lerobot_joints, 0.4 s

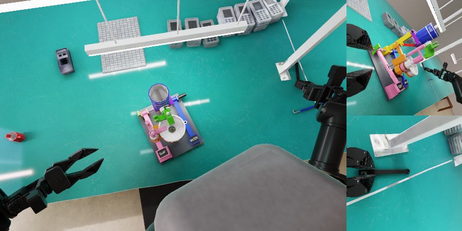R joints -4 -20 -36 -85 2 47 30, 441 -617 12, 68 -19 -71, -28 -96 -1, 9. L joints -10 83 -66 -75 15 -73 -6, 275 301 151, 37 -89 -28, -85 -20 -48, 36. Camera 168 51 861, 27 -6 -96, -21 -98 0
{"right_j1.pos": -4.0, "right_j2.pos": -19.8, "right_j3.pos": -36.1, "right_j4.pos": -85.3, "right_j5.pos": 2.1, "right_j6.pos": 47.2, "right_j7.pos": 30.0, "right_grip.pos": 10, "left_j1.pos": -9.6, "left_j2.pos": 83.4, "left_j3.pos": -65.8, "left_j4.pos": -74.7, "left_j5.pos": 15.3, "left_j6.pos": -72.8, "left_j7.pos": -6.2, "left_grip.pos": 39}

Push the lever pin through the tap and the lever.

{"right_j1.pos": -3.4, "right_j2.pos": -20.4, "right_j3.pos": -36.6, "right_j4.pos": -90.3, "right_j5.pos": 2.0, "right_j6.pos": 52.1, "right_j7.pos": 30.8, "right_grip.pos": 0, "left_j1.pos": -9.6, "left_j2.pos": 83.4, "left_j3.pos": -65.8, "left_j4.pos": -74.7, "left_j5.pos": 15.3, "left_j6.pos": -72.8, "left_j7.pos": -6.2, "left_grip.pos": 40}
